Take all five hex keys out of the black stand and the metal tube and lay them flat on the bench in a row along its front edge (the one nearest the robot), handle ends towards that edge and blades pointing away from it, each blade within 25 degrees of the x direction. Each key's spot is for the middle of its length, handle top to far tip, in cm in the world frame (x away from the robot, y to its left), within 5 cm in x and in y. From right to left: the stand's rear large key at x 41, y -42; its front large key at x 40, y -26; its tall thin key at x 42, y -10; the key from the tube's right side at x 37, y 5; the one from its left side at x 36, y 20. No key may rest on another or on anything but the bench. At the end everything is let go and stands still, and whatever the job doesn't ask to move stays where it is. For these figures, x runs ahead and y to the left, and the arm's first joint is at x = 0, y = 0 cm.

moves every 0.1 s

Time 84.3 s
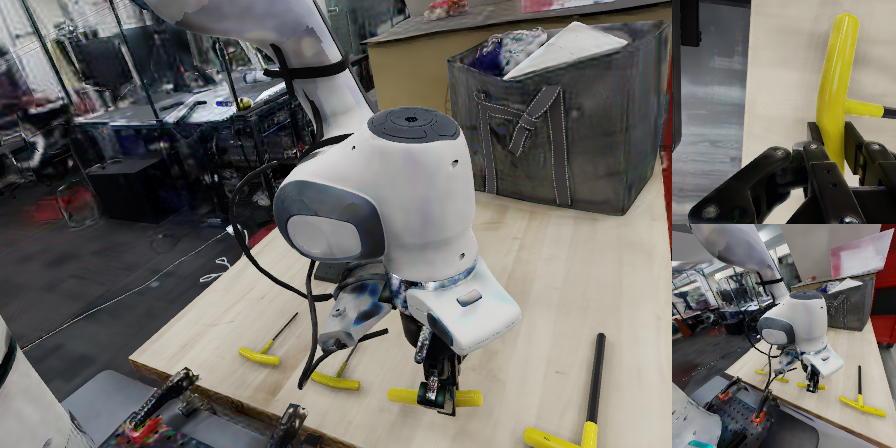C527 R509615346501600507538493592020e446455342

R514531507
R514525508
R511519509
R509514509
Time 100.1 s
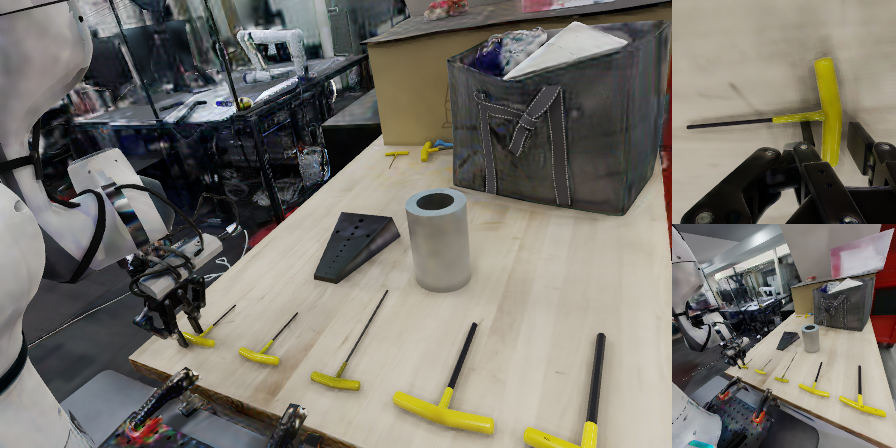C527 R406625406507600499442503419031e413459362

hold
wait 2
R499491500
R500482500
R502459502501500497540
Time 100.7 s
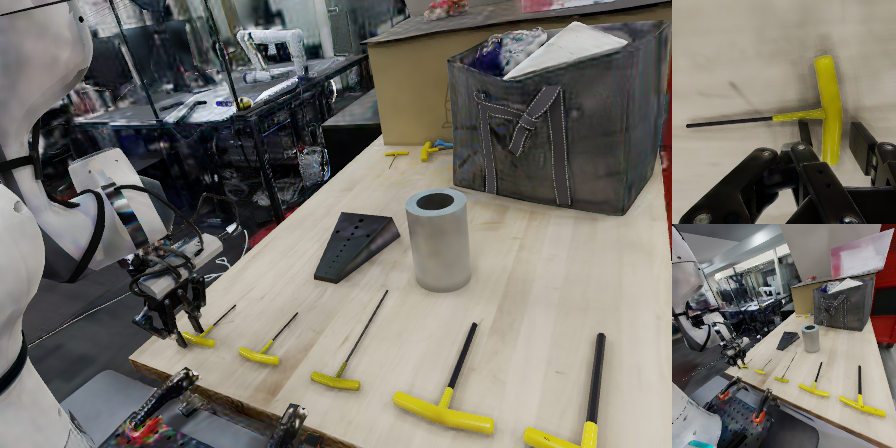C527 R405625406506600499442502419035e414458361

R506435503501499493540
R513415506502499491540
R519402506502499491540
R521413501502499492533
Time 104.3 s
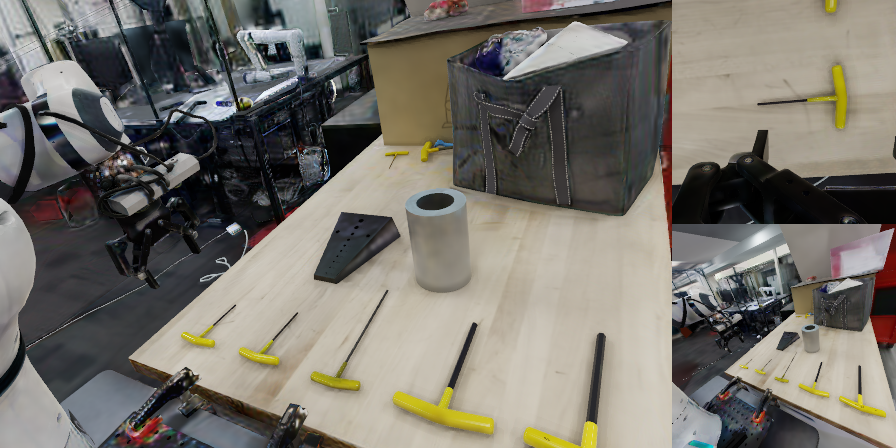C527 R411594410516599500443509418088e411443331

hold
hold
hold
hold
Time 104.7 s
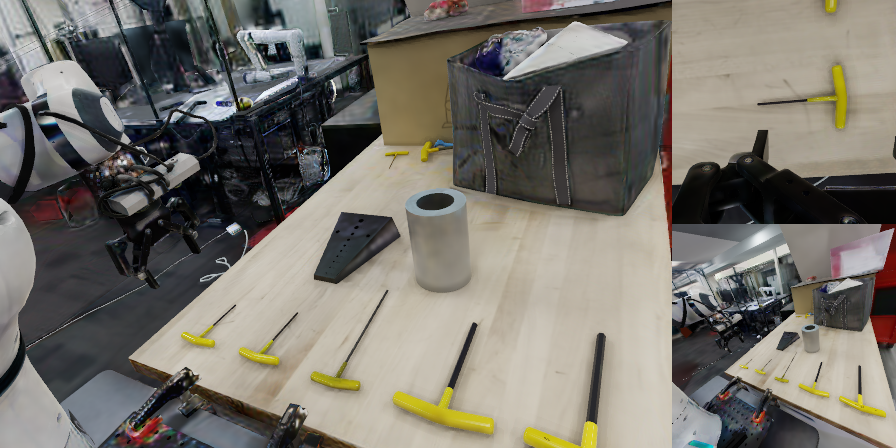C527 R411593410516599500443509418088e411443331

done
